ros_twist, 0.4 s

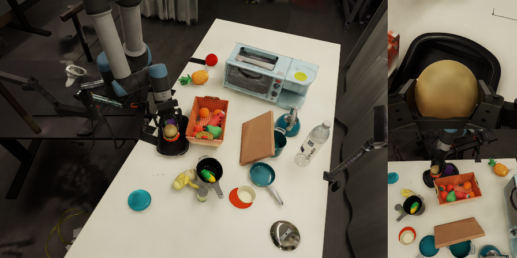R 399 -160 100, 32 -38 -87, -74 -67 2, 60. Camera 773 -769 1056, -23 55 -80, 92 38 0

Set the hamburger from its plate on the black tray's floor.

twist: {linear: {x: 0.036, y: -0.042, z: -0.089}, angular: {x: 0.00, y: 0.00, z: 0.00}}
gripper: {position: 0.020}
